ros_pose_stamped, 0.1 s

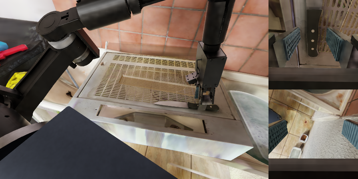R 355 -499 259, 30 -1 -95, 60 -77 20, 84. L 467 -15 170, 8 -20 -98, 90 44 -2, 45. Base. Head 32 47. Camera 100 31 528, 58 37 -72, 54 -84 0
right_pose: {position: {x: 0.3548, y: -0.4988, z: 0.2587}, orientation: {x: 0.931, y: 0.331, z: 0.144, w: 0.054}}
right_gripper: {position: 0.0844}
left_pose: {position: {x: 0.4671, y: -0.0148, z: 0.1697}, orientation: {x: 0.527, y: 0.843, z: -0.065, w: 0.090}}
left_gripper: {position: 0.0445}
base: {forward: 0.0000, left: 0.0000, turn_left: 0.000}
head: {pan: 0.564, tilt: 0.813}

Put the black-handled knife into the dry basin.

right_pose: {position: {x: 0.3548, y: -0.4989, z: 0.2587}, orientation: {x: 0.931, y: 0.331, z: 0.144, w: 0.054}}
left_pose: {position: {x: 0.4666, y: -0.0140, z: 0.1670}, orientation: {x: 0.526, y: 0.843, z: -0.065, w: 0.090}}
left_gripper: {position: 0.0439}
head: {pan: 0.561, tilt: 0.814}
